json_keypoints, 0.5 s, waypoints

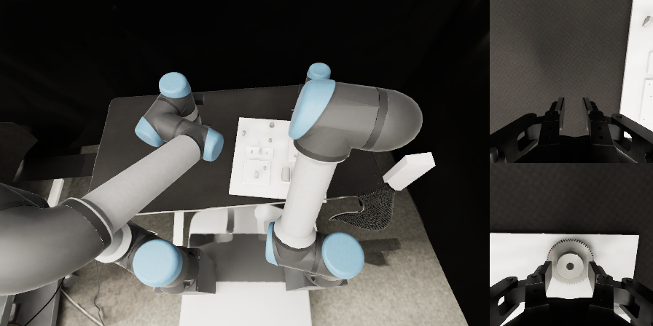R 576 -264 44, -1 0 -100, -13 -99 0, 43. L 429 179 181, 9 0 -100, -9 -100 0, 23. Camera -96 3 949, 47 0 -88, -4 -100 -2
{"right": {"points": [576.2, -263.4, 163.6, 579.8, -232.4, 43.5, 571.3, -295.1, 43.7]}, "left": {"points": [418.4, 179.4, 300.2, 426.8, 157.6, 180.6, 430.6, 200.1, 180.7]}}

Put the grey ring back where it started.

{"right": {"points": [593.7, -152.8, 175.2, 597.9, -122.0, 55.1, 589.4, -184.5, 55.3]}, "left": {"points": [418.3, 179.6, 300.3, 426.8, 157.6, 180.7, 430.7, 200.1, 180.8]}}
